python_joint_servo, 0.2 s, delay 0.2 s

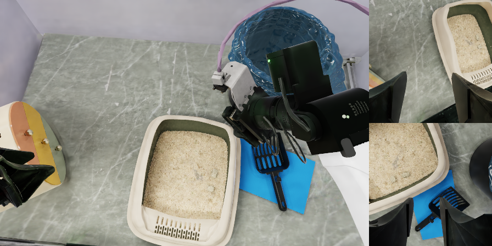R joints 24 102 111 -71 -19 -33, 347 -114 258, 28 47 -84, 87 -49 2, 37. L joints 24 55 73 -65 46 20, 227 280 308, 73 -47 -50, -38 -88 27, 60. Camera 156 -5 770, 34 3 -94, 8 -100 0
right.servo_j([0.412, 1.787, 1.945, -1.242, -0.323, -0.577])
right.gripper.move(0.037)
left.servo_j([0.417, 0.964, 1.270, -1.128, 0.802, 0.354])
left.gripper.move(0.060)

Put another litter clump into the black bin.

right.servo_j([0.556, 1.734, 1.748, -1.222, -0.198, -0.629])
right.gripper.move(0.038)
